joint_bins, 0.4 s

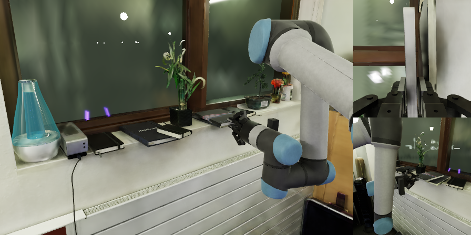R joints -203 -19 119 -279 -82 90, 603 -74 34, 97 -26 -1, -1 0 -100, 11. Camera -20 620 312, 79 -56 -27, -58 -82 0

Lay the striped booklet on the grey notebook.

128 130 126 128 128 128 0
